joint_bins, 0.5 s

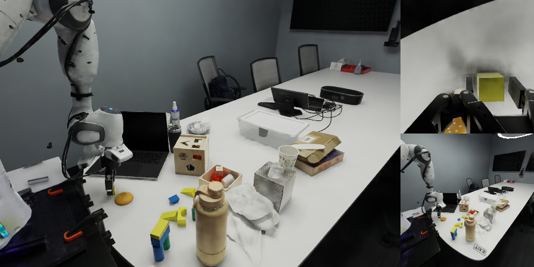R joints 23 46 9 -140 44 179 11, 317 183 25, -16 8 -98, 45 89 0, 49. Camera 118 -644 648, 57 69 -44, 77 -64 -1

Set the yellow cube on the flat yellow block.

129 128 127 128 130 127 128 144
